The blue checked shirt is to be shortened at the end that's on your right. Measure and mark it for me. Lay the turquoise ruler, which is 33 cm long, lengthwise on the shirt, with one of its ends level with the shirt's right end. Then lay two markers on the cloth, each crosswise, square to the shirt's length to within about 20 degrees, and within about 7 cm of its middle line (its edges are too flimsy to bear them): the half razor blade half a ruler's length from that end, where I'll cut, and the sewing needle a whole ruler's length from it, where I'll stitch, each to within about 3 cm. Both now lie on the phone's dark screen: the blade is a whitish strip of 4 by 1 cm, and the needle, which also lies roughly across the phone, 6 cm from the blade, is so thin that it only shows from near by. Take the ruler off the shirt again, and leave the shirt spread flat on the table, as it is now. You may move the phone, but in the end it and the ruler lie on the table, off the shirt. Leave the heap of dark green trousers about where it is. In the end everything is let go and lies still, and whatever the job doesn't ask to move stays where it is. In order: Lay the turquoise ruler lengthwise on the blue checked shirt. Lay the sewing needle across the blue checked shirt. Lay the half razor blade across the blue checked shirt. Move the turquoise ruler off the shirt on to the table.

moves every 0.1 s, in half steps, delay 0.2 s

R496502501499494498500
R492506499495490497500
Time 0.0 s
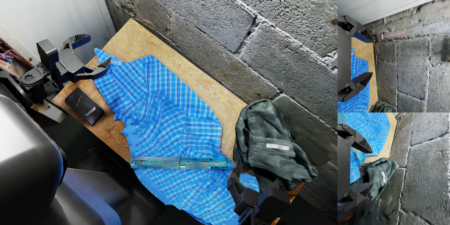C575 R561687263532560574592501460094e483671168 L454686355571527565567500426095e350664253

R479516497489476494500
R469522498485464492500
R465532493479456489493
R461534495478452487493
R455538494477448489490
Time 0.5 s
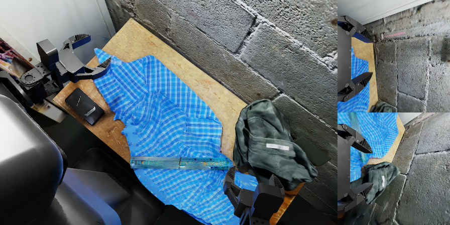C575 R555689263518565574598491484094e490663160 L454686355571527565567500426095e350664253

R454538493475448487493
R457538493475448487492
R454538496477448489495
R459540496477448486493
R459540496477448486495
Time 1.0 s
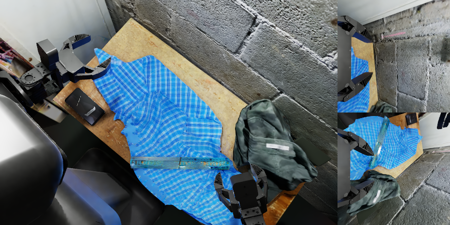C575 R544697262494578562592480533081e507648151 L454686355571527565567500426095e350664253

R462540499475448487492
R467536502478448487494
R471536504478448487492
R473538502477448486495e594440561
R478538506477446486493e572474567
